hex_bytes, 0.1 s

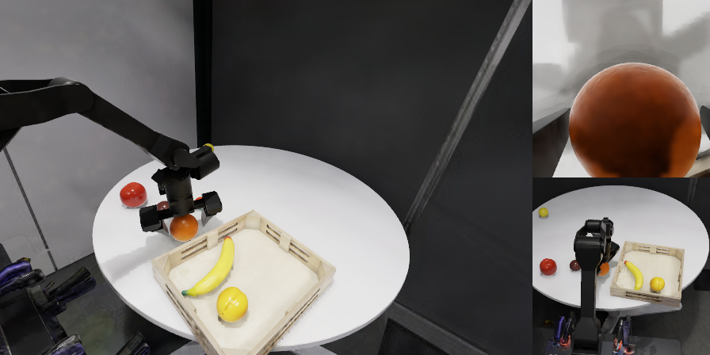R -165 442 498, 0 98 21, 89 -10 44, 86. Camera 475, 5 47 88, 99 -11 0

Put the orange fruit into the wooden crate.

8008008008008008004A2
